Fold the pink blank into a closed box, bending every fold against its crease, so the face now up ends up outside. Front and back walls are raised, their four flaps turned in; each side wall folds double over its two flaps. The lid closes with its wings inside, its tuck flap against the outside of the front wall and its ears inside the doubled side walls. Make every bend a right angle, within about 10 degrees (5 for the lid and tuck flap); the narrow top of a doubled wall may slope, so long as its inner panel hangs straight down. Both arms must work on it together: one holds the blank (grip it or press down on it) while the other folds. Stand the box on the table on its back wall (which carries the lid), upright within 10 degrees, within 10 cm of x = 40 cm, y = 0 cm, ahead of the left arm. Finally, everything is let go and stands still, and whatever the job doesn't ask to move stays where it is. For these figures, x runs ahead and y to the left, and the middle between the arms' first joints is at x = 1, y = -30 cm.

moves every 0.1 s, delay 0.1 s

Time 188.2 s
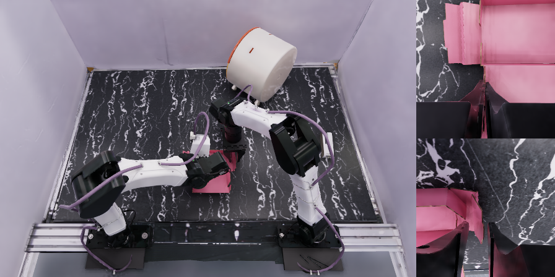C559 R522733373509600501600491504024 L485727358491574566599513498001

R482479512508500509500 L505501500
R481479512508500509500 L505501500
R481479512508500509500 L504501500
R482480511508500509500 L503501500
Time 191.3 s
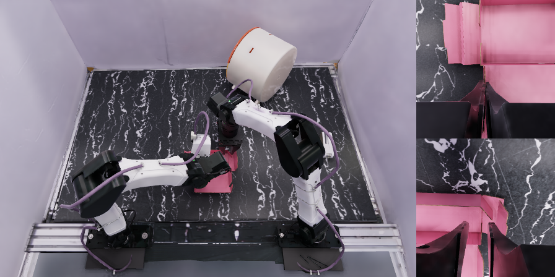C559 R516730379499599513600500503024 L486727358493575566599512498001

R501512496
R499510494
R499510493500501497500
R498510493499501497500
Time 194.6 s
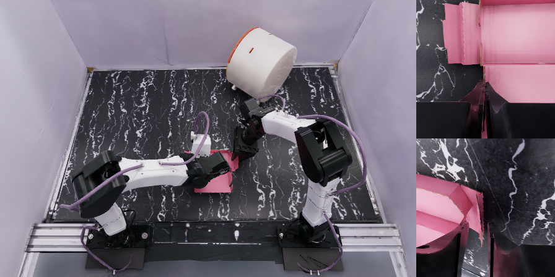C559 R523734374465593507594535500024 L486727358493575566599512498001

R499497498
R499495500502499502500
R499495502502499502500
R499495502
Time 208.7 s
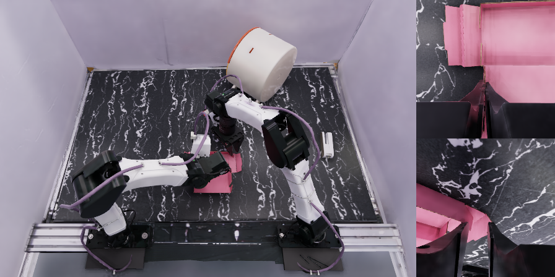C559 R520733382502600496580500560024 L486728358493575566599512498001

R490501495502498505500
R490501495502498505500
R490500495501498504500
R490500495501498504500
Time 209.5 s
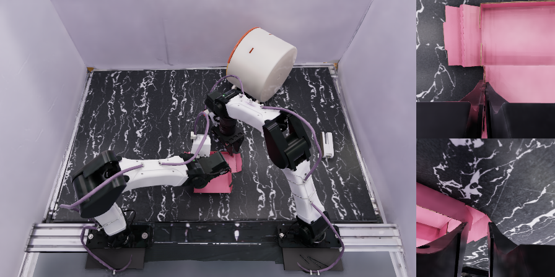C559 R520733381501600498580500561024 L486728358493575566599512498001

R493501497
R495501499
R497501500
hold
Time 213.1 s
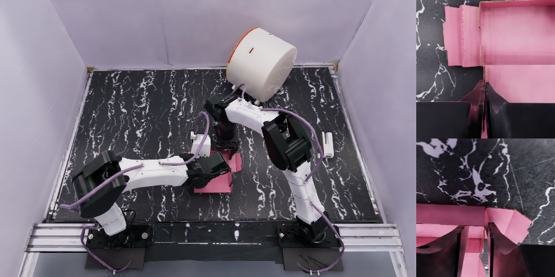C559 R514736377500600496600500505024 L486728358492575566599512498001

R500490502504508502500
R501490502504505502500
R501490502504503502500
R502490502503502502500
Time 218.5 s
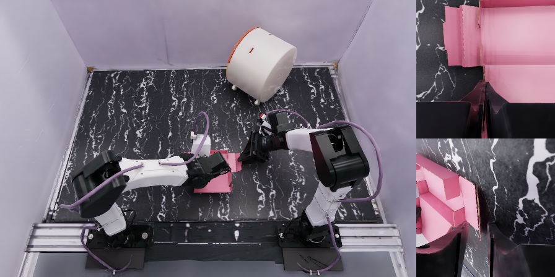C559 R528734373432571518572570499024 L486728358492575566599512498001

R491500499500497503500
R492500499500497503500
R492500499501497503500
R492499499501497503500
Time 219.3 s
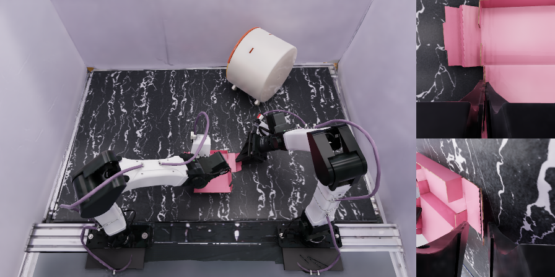C559 R526735373430570517571571500024 L486728358492575566599512498001

R499498500
hold
hold
hold
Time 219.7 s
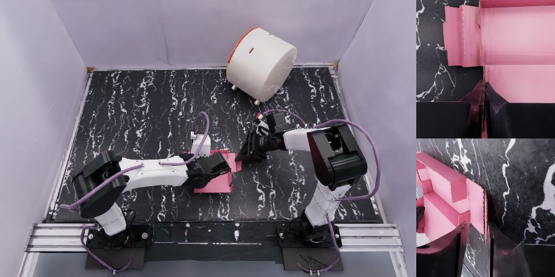C559 R526734373429568517569572501024 L486728358492575566599512498001

hold
R501502499499500499495
R502503499499500499495
R502503499499500499495
R502504499499500499495
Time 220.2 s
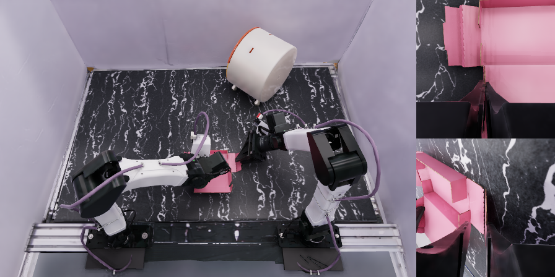C559 R526734373429568517569572501019 L486728358492575566599512498001

R502504499499500499495
R502504499499500499495
R502503500500500500495
R502502500500500500495
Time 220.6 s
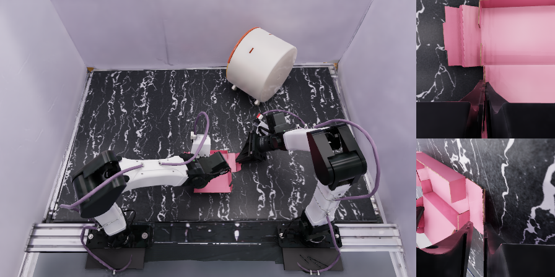C559 R526734373429568517569572501012 L486728358492575566599512498001

R502502500500500500495
R501502499500499500495
R500501499500499500495
hold
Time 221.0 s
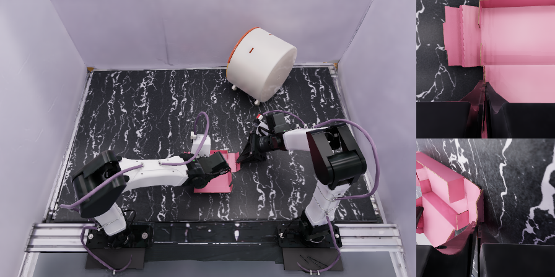C559 R526735373429569516570572500003 L486728358492575566599512498001

hold
hold
hold
hold
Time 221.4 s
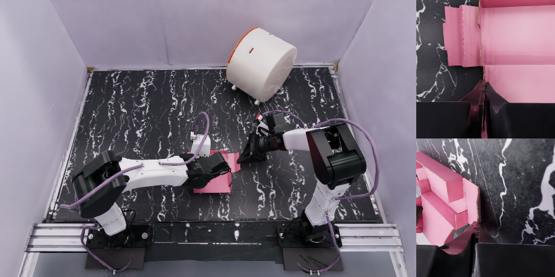C559 R526735372429569516570572501001 L486728358492575566599512498001

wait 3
R500498500500500494500
R499496501500499488500
R499494502499500483500
R498490503500500479500
R497488503500500477500
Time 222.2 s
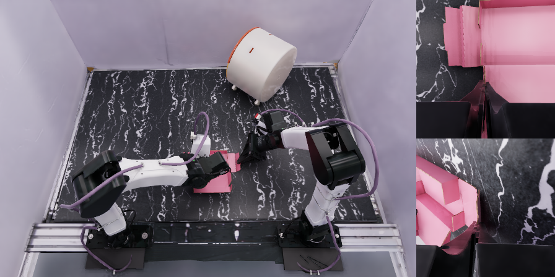C559 R526735373437576514577564500001 L486728358492575566599512498001

R497486503501500476500
R496484503501500476500
R495484502501500476500 L502499501
R495485502500501475500 L502499501
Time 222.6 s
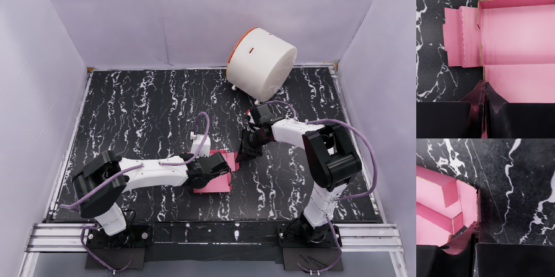C559 R524733373455588513589545503001 L486728358491574566599513498001

R495488501499502475500 L502499501
R496493501499503474500 L503499500
R499497500498503474500 L503500500
R499498500499503475500 L503499500
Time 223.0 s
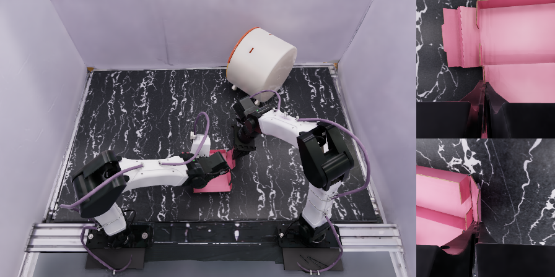C559 R520728374475596512597525505001 L486728358491574566599513498001

R498498500499503476500 L502499501
R501500501500504482500 L502499501
R501500501500504483500 L502499501
R501501501500504484500 L502500500
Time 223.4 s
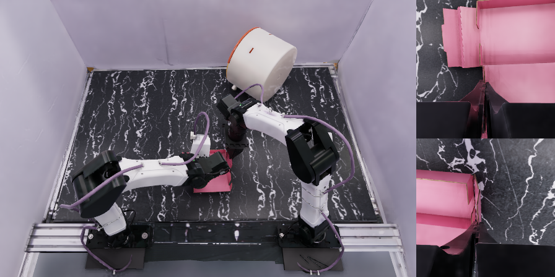C559 R518727374490599510599510505001 L486728358491574566599513498001

R500501501500504483500 L503500500
R499501501500503484500 L502500500
R501502501501503486500 L502500500
R504503502501503488500
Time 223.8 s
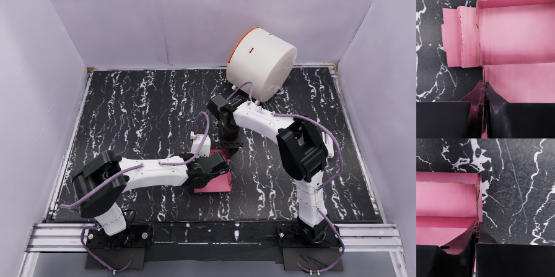C559 R515727373500600508600500505001 L487727358493574566599511498001

R508501502501503490500
R507498503502503492500 L497500499
R507498503503502493500 L496500499
R506498503503502494500 L496500499
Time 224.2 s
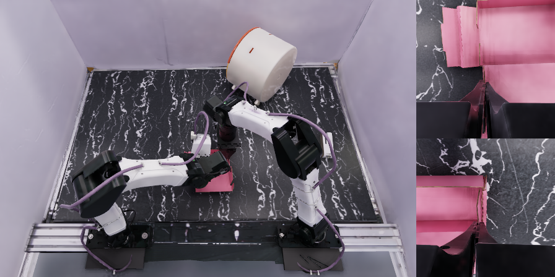C559 R515728373503600507600497504001 L487727358494574567599510498001

R506498503503502494500 L496500499
R506498503503502495500 L496500499
R505498503502502496500 L496500499
R505498503502502497500 L496500499
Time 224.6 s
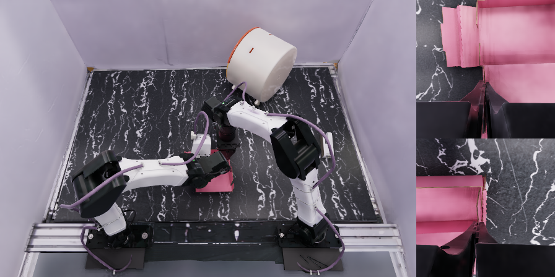C559 R515728373506600508600494504001 L487727358494574567599510498001

R504498503501501498500 L497500499
R501499503 L496500499
R498499503 L496500499
R497499502 L497500499
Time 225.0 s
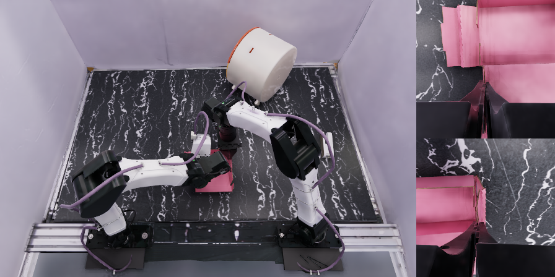C559 R517728373510599508599490504001 L487728358493575566599510498001

R496499502 L498500499
R496499502
R497499501
R498500500
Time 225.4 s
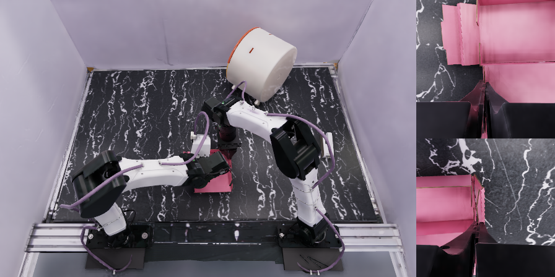C559 R517728374509599508599490504001 L486728358492575566599512498001

hold
hold
hold
R496501500500499501525
R494501500500498500525
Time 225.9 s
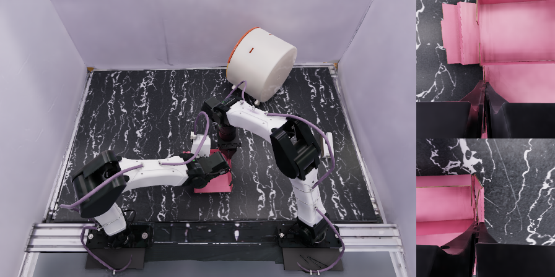C559 R517728374509599509600491503003 L486728358492575566599512498001

R491500501500498501519
R490499501500499502500
R490500499499499503500
R490500497499498503500
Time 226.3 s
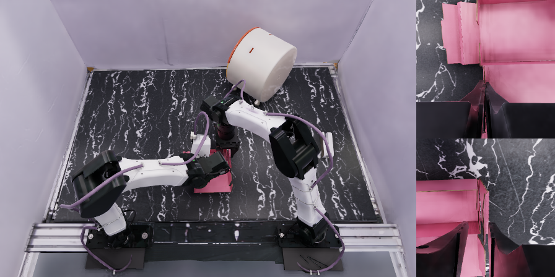C559 R515727375508599510600492503025 L486728358492575566599512498001

R490501498499498504500
R489502499499498504500
R489503499499499504500
R489504499499499504500
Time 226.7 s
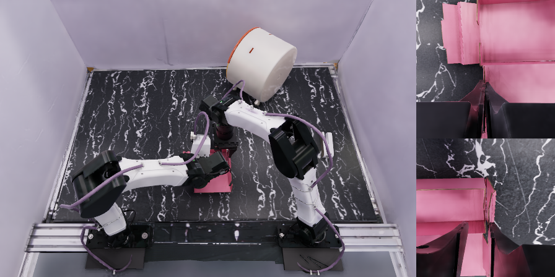C559 R513728375505599509600495503025 L486728358492575566599512498001

R490505498499499504500
R490506498499498503500
R491506497
R493508497
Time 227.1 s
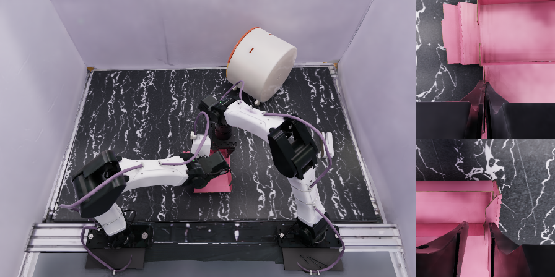C559 R511729375503600509600497503025 L486728358492575566599512498001

R494506497
R496504498
R497498498
R498494498
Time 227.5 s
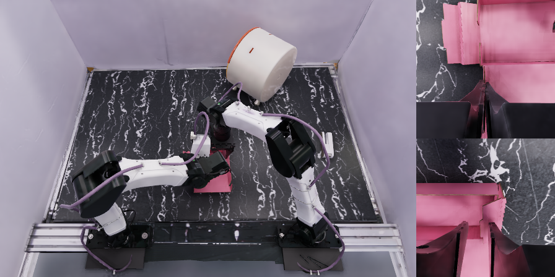C559 R510730375502600509600497503025 L486728358492575566599512498001

R499489498
R501486497
R506487496
R510488495
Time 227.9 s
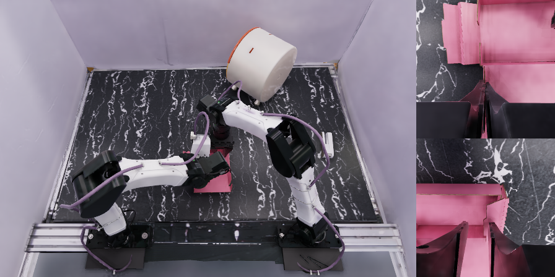C559 R509728376501599510600498503025 L486728358492575566599512498001

R510489495
R511489495
R513490496
R516490496
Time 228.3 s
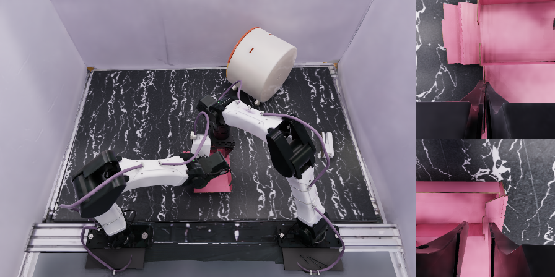C559 R510728376502600509600498503025 L486728358492575566599512498001

R516490496
R513488496
R509487496500497501500
R508488495500497501500
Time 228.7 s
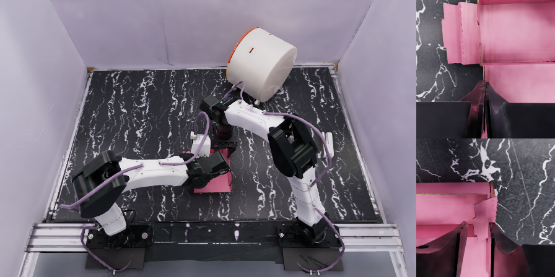C559 R512729375503600508600497502025 L486728358492575566599512498001

R508488495
R507488495500497501500
R506489496
R504493498
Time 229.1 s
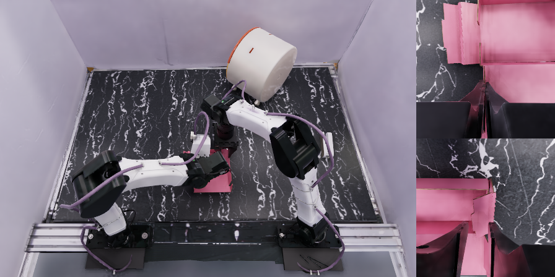C559 R513726375501600509600498504025 L486728358492575566599512498001

R503499498
R502503498
R502504498
R501504499
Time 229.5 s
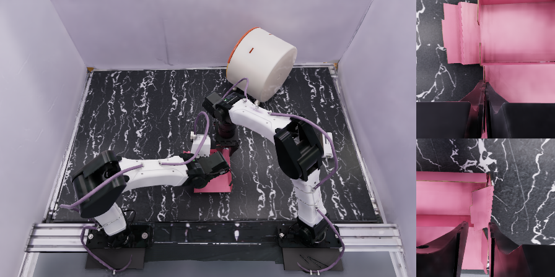C559 R514725375501600509600499505025 L486728358492575566599512498001

R500503499
R500503500
R500503500
R500503500
R500502500
R500502500
R500502500
R500502500
R500502500
R500502500
R500502500
R503504499500501500494
R507506498500501500494
R508509498500501500495
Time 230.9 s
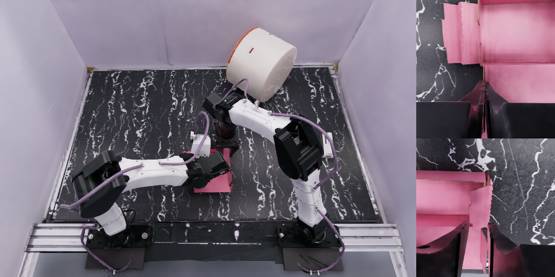C559 R515726374502600508600498505022 L486728358492575566599512498001

R505507502
R499503506503501503500
R495503507504500503500
R494503506504500503500
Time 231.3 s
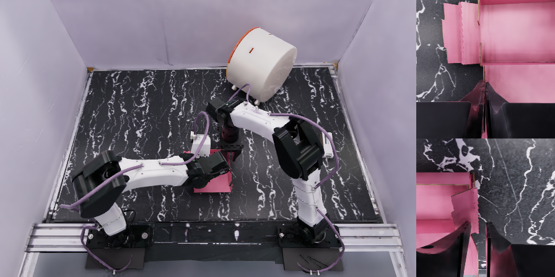C559 R518730372504600505600496504019 L486728358492575566599512498001

R494505506503500503500
R495503505503500502500
R494504505503500502500
R493505504
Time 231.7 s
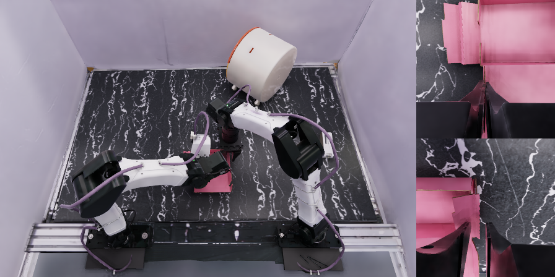C559 R517731373503600507600497504019 L486728358492575566599512498001

R493507503
R492507502
R493507502
R494506501
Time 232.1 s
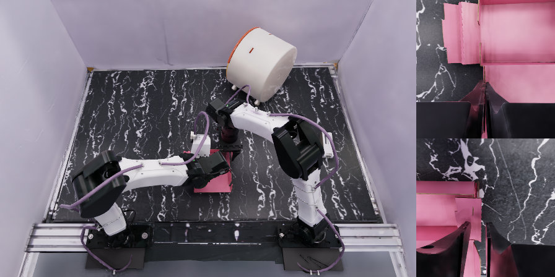C559 R516732374502600508600498504019 L486728358492575566599512498001

R495505501
R495504501
R495504501
R495504501
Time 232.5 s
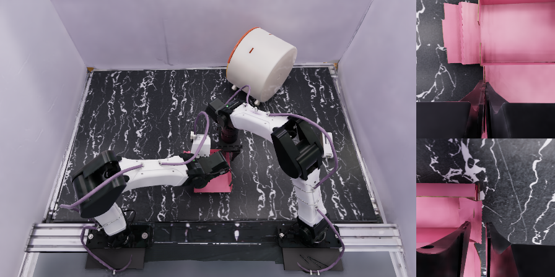C559 R516732374502600508600498504019 L486728358492575566599512498001

R496504501
R497502500
R498501500
hold
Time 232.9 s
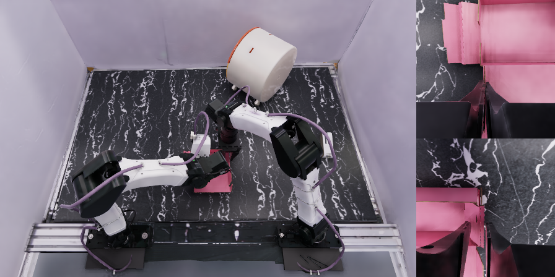C559 R515733374502600508600498503019 L486728358492575566599512498001

hold
hold
hold
R501500500500500500495
R500501501500500500495
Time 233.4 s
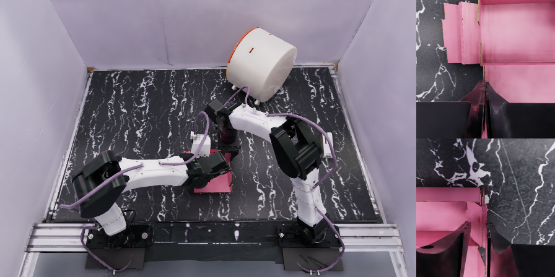C559 R515733374501600508600498503018 L486728358492575566599512498001

R500502501
R500503501
R500504501
R501505501
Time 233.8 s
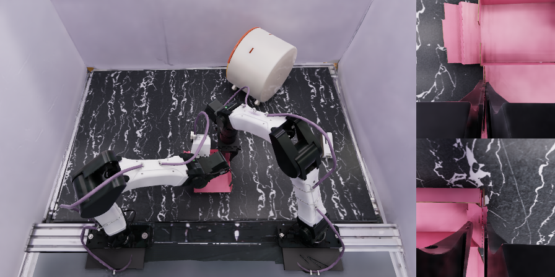C559 R515733374501600509600498503015 L486728358492575566599512498001

R501504501
R501504501
R501502501
R501502501
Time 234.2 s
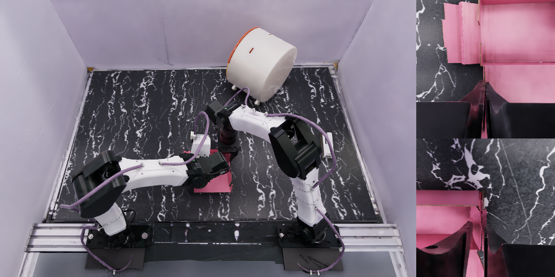C559 R515734374501600508600498503015 L486728358492575566599512498001

R501501501
hold
hold
hold
R502501501500499500495
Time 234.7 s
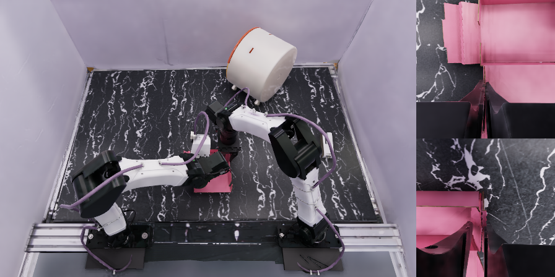C559 R515735374501600509600498503015 L486728358492575566599512498001

R503501501500499500495
R503502500500499500493
R503501500500499500494
R502500500500499500495
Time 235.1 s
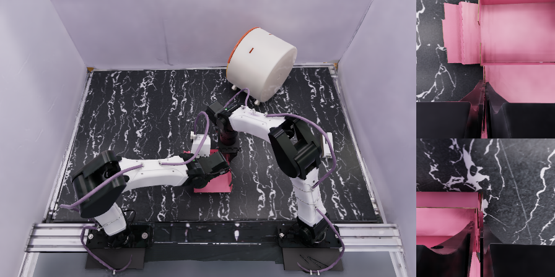C559 R516735374502600508600498503007 L486728358492575566599512498001

R501500500500499500495
R501500501500499500495
R501500501500499500495
R501500501500499500504
hold
R501500500500499500490 L500500500500500500523
L500500500500500500523
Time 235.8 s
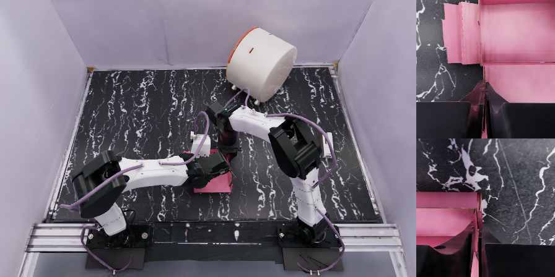C559 R516735374502600508600498503006 L486728358492575566599512498002

L500500500500500500520
hold
hold
hold
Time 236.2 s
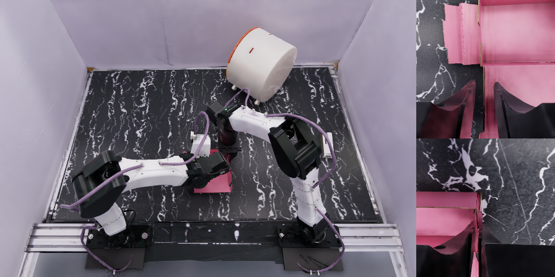C559 R516735374502600508600498503005 L486728358492575566599512498023

hold
L500496502
L501492504
L501487507
L500484508
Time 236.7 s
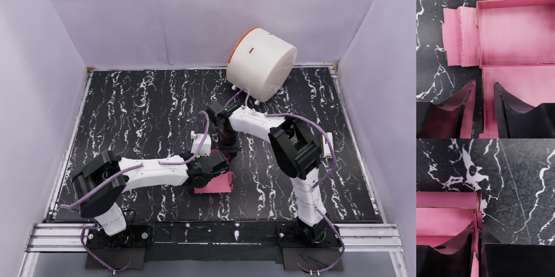C559 R516735374502600508600498504005 L488726359494574567599510498023

L497482509
L496481509498501503500
L484485509493502497500
L472490508488504491500
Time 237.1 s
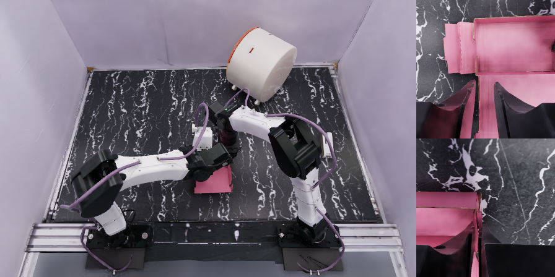C559 R516735374502600508600498504005 L489720363494574567600509499023

L464496506483505486500
L467503502482508483500
L481511499480511481500
L491518498480513479500
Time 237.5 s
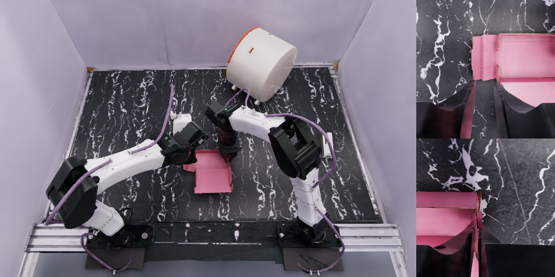C559 R516735374502600508600498504005 L477716368503581559600495502023

L497519498480513478500
L501518498481513476500
L504516498482513475500
L504517499481513475500
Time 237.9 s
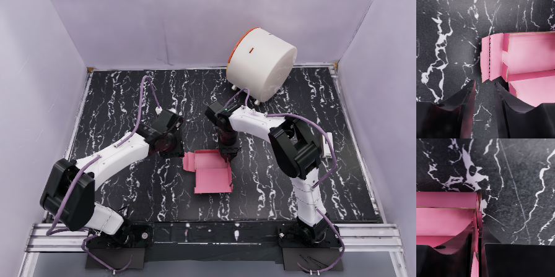C559 R516735374502600508600498504005 L471718371523587543596473501023

L504522498481513476500
L505522497481513476500
L507519499484512476500
L508517501486511475500
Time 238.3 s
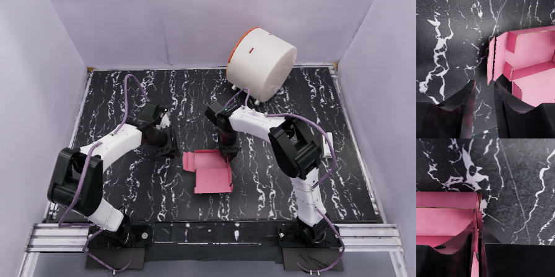C559 R516735374502600508600498504005 L468725372541588524590457505023

L513514502492509480500
L517511501496508485500
L521508499500507489500
L520508498501506492500
